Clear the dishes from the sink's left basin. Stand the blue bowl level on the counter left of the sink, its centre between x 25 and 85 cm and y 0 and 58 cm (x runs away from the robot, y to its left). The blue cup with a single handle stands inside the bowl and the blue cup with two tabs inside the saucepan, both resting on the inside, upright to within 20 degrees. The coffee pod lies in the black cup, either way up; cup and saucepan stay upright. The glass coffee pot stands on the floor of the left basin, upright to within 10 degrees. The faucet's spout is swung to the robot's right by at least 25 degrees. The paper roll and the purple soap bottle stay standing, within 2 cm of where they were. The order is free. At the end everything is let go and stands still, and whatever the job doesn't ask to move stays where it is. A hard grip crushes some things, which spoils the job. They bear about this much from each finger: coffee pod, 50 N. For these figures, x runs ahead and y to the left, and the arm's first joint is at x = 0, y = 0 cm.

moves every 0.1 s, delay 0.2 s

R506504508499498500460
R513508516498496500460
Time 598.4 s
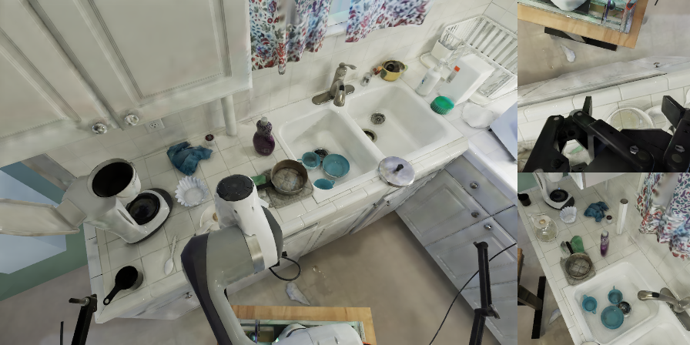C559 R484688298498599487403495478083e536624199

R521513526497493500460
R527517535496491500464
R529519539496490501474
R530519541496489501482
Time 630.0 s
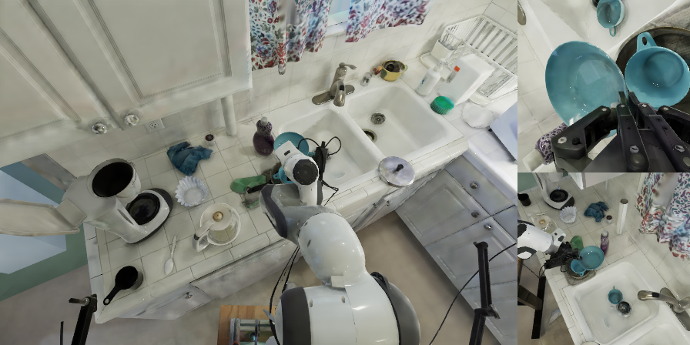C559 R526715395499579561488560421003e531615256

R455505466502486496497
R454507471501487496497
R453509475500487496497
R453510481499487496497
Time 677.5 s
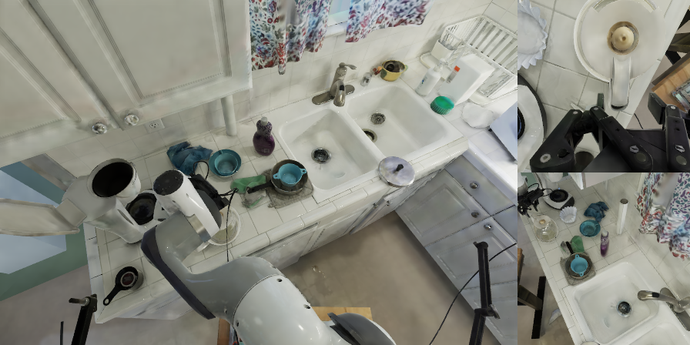C559 R448709324500600501572501430055e525614235

hold
hold
hold
hold
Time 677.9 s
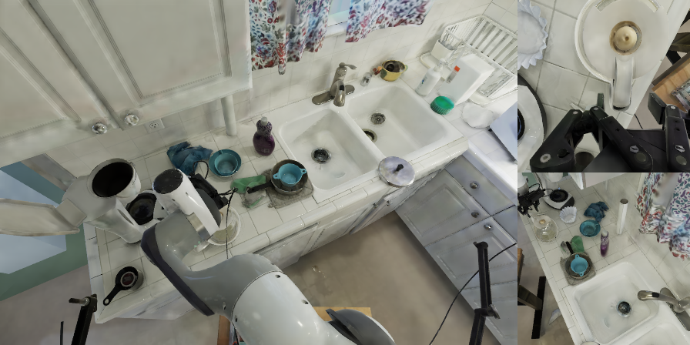C559 R448709325500600501572500430055e524614237

hold
hold
hold
hold
R501508501500501501500
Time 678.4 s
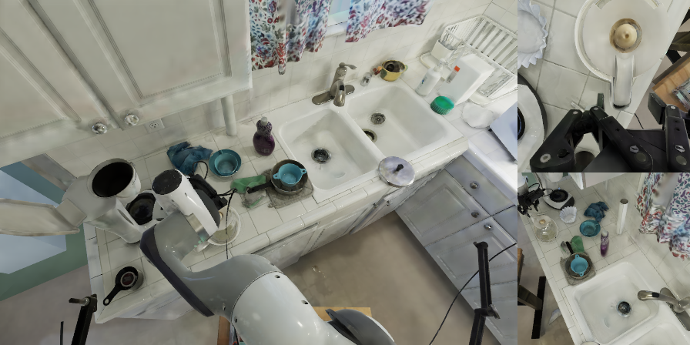C559 R447709324500600501571500430055e524614237

R501516502
R500525502
R499531503
R498531503
R498529502
R497523502
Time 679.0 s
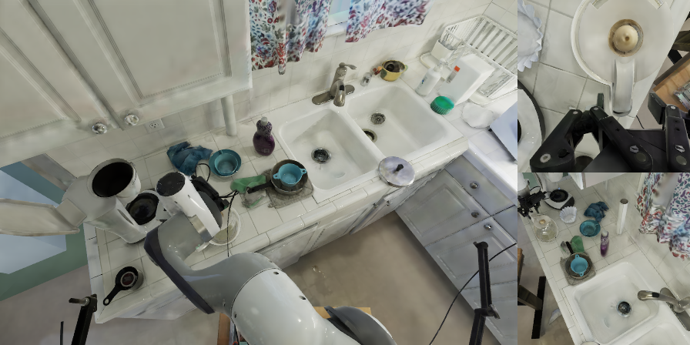C559 R448714324500600500571500429055e524614238

R497519501
R497513501
R497509501
R497507501
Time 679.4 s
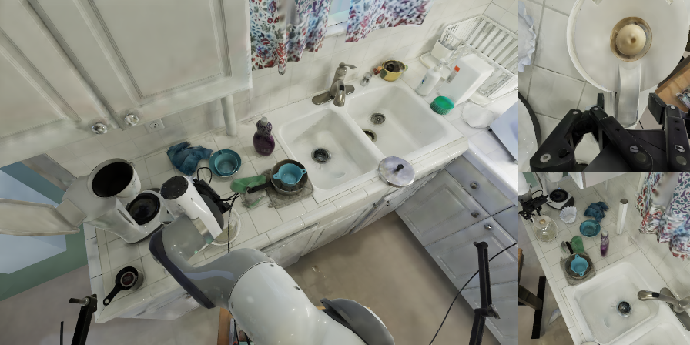C559 R448720325500600499571499429055e523614240

R498506501
R498505501
R499504500
R499502500500501500460
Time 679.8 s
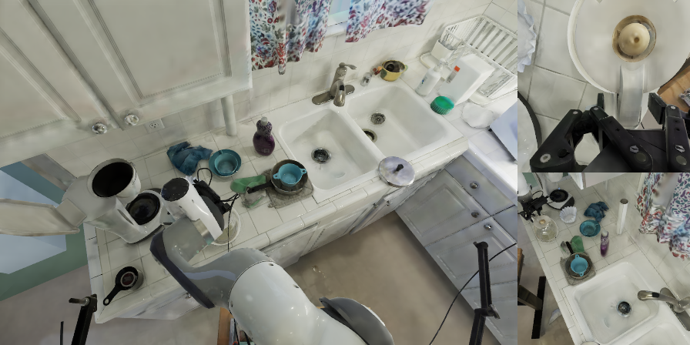C559 R448721325500600500571500429055e523614241

R500501501500501500460
R501500501500501500460
R501500502500500500460
R501500501500500500466
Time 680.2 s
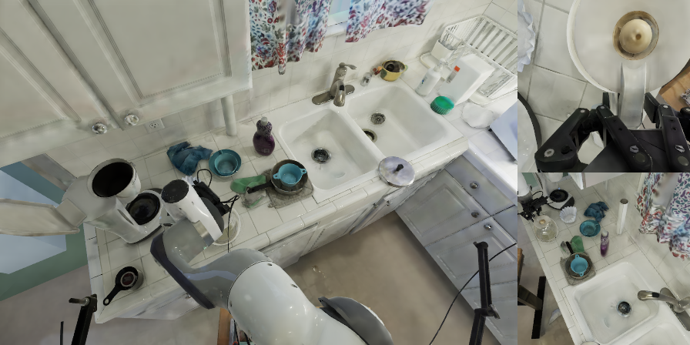C559 R447722325500600501571501429038e522614241

R501500501500500500470
R501494501500500500470
R501489501500500500470
R502481501
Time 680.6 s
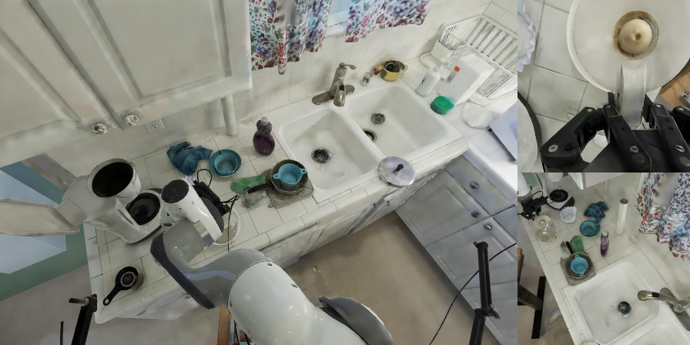C559 R447722325500600501570501429030e522614241

R501474501
R501474500
R501476499
R502481498
R502484497
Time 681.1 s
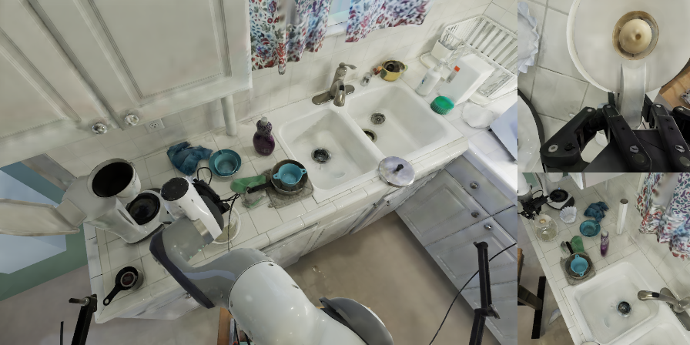C559 R447720326499600501570501429030e523614240

R502485497
R501487498
R500490498
R500495499
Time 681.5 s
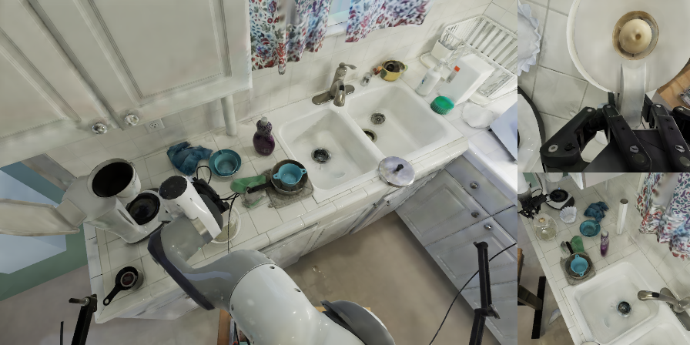C559 R447717325500600501570501429030e523614239

hold
R499502499
R499503499
R499503500
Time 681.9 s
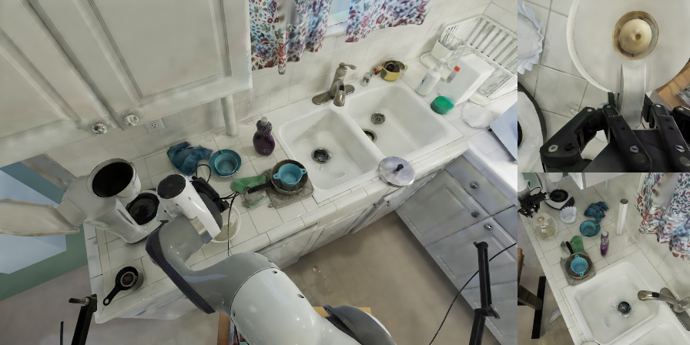C559 R448715325500600501570501429030e524614238

R500503500
R500503500
R500503500
R508490508501502499490
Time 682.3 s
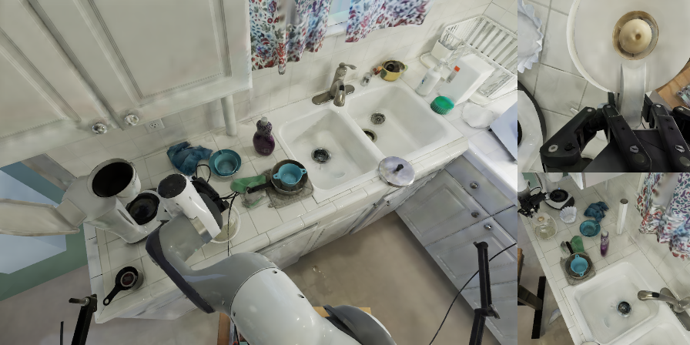C559 R447715325500600501570501429030e524614238

R516477516502504498490
R525471525503507497490
R532468531505508496490
R534471533506508495490
R536476533506509494490
